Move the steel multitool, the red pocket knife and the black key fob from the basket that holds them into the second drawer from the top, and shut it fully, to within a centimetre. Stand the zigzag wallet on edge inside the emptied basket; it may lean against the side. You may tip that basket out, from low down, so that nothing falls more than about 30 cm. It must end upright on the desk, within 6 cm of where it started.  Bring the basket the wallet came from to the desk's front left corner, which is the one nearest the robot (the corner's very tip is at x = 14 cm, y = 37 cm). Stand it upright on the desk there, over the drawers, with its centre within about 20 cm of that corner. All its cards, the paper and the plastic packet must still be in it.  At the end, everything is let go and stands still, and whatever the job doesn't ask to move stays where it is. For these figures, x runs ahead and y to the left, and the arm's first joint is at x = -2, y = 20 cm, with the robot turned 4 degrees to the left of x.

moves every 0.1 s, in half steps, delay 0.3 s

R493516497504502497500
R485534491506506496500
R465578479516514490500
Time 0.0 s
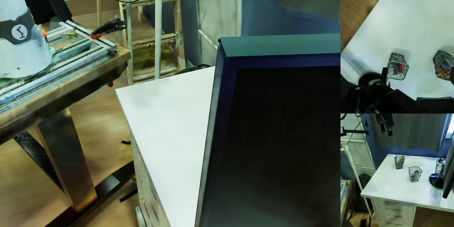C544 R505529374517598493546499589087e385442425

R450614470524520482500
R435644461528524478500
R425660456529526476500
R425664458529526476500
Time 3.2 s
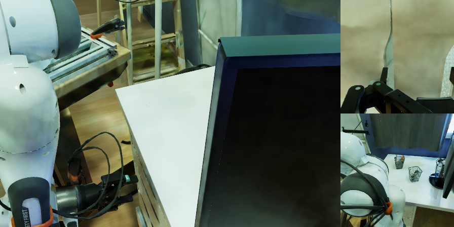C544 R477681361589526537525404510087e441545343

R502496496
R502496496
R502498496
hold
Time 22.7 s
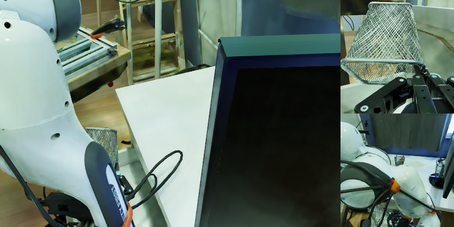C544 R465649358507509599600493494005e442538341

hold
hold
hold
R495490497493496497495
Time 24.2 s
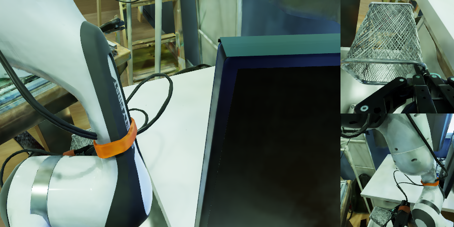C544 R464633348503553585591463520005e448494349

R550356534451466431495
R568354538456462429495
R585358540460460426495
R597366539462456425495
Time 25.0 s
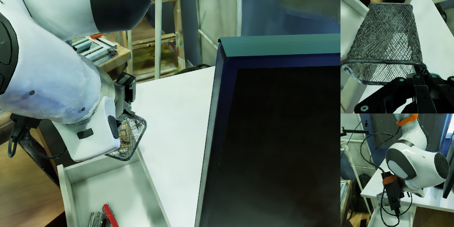C544 R482595352521577560539437567005e430451377

R612482506460448435495
R616502497460448435495
R623526487457448436495
R627546478456446438495
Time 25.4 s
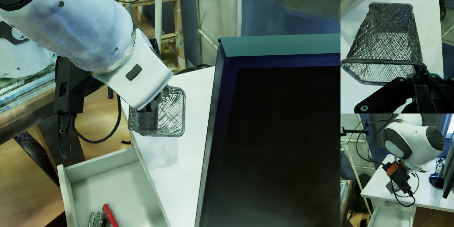C544 R500583356533577554499443582005e427447385

R633564471455446439495
R634574468457446440495
R632578467458448443495
R629578465458450443495
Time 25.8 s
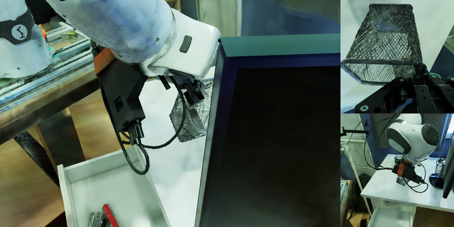C544 R517583357542576550461465585005e432449383

R604576467466462455495
R578572470472472465495
R548566474482486478495
R526560477487494485495
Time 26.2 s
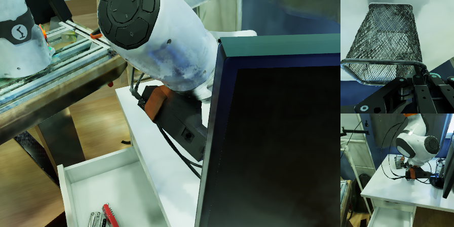C544 R533590355548572549435491576005e441457376

R515548478492500489495
R508536482493502492495
R507524481492502494495
R504514482492502494495
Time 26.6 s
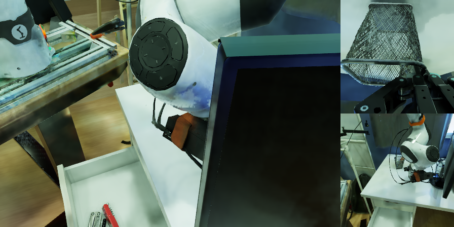C544 R542600354551570550426506567005e448466371

R503510484492502494495
R502508486494504495495
R500510485494504495537
R500510485494504495537
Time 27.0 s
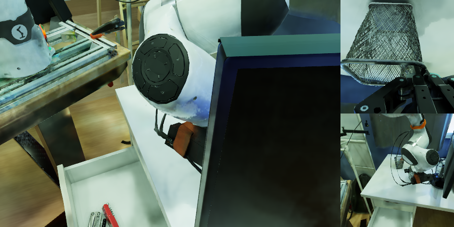C544 R543603353551570550426507566005e449468369

R499510488495502497535
R496508494496502498525
R496506498498500499515
R497504501500500500506
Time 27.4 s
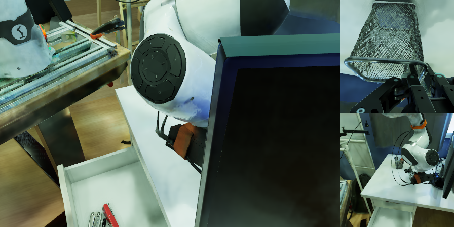C544 R543603352553570548426509567022e449468369

R496502503
hold
hold
hold
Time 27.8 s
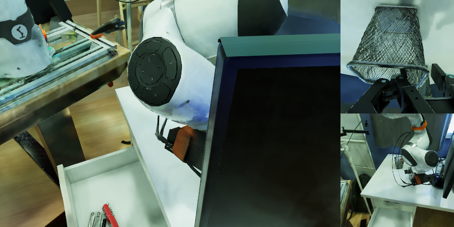C544 R543604351553570547427510567042e449468368

R496488498
R493480497
R486458491501502503500
R482434487502504505500
R484424497509514518500
R487422509514524531500
R494432526523534546500
R500442538527542557500
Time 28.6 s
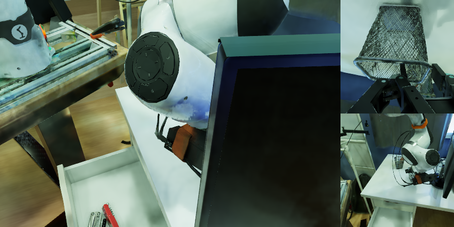C544 R543601349554570546428510569042e448467369

R506452543528548562500
R509456542529550565500
R514458537528552564500
R516458532528554564500
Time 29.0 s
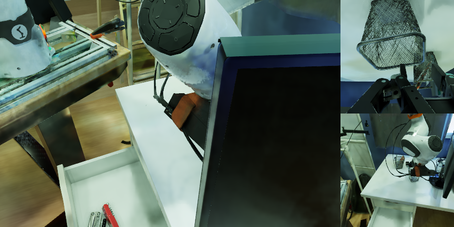C544 R545592351549575544442490581042e447462375

R522462533524556562500
R526466534520556562500
R532472539511558561500
R539476545507560561500
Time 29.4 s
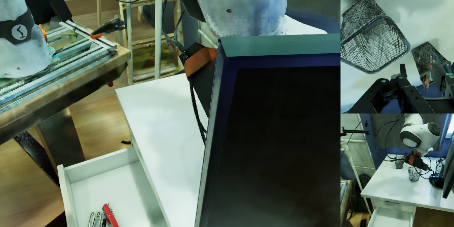C544 R548588356539581544467468588042e448460380

R546482552498562561493
R552486555494562561493
R558494556487564560491
R562500556483564560500
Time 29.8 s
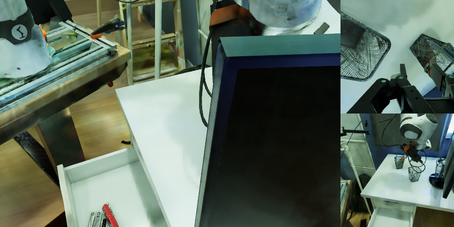C544 R554583364527587541508455589041e452460387

R564504552479562559492
R564506548477560558500
R553508529480550548500
R542508513480538537500
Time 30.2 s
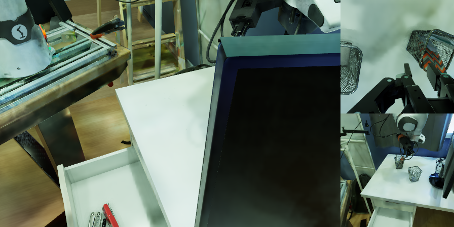C544 R561581374516593533541463583030e456461394

R524506491485524526500
R511504481487516518500
R502500477490510513500
R496496480490506511500
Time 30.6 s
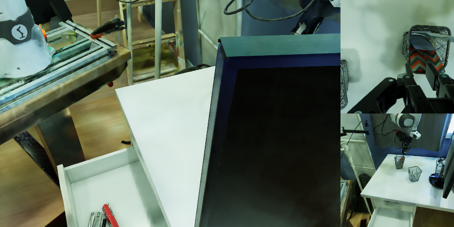C544 R570582384501597524568481571027e465469401

R493494486492504512500
R493494488492504512500
R496496489492502507500
R498498495496502505500
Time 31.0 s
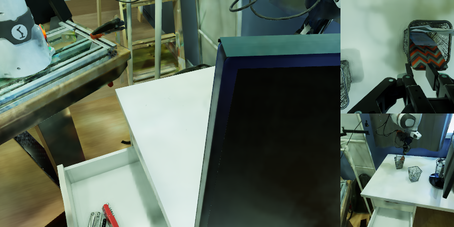C544 R571582383499597523571484568027e467471401

R499502497
hold
hold
hold
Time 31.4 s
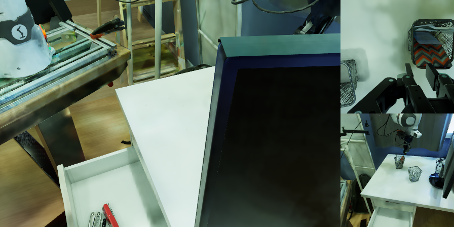C544 R571582381496598520573489568027e467472402

hold
hold
hold
R493510510
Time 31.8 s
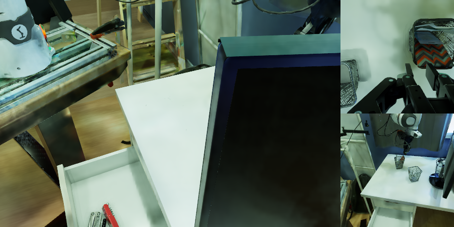C544 R571582381495598520573490568027e468473402

R487522518
R473552538500498500500
R463578556
R463590560
R464592558500498496500
R475578544
R483566532503500495500
